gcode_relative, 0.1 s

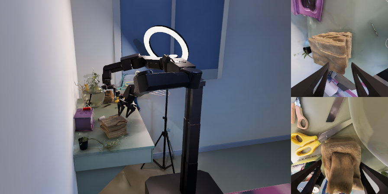R 563 -483 40, -4 15 -99, 95 -30 -8, 93. L 522 120 118, 40 15 -90, -84 -34 -43, 57. Base. Camera 717 1665 807, -20 -92 -34, -98 21 0

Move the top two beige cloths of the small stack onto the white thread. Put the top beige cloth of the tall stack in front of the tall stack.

T1 G91 G1 X0.0 Y0.0 Z0.0 A0.0 B0.0 C0.0 S94.1
T2 G91 G1 X-0.4 Y-0.2 Z-1.8 A0.0 B0.0 C0.0 S58.0
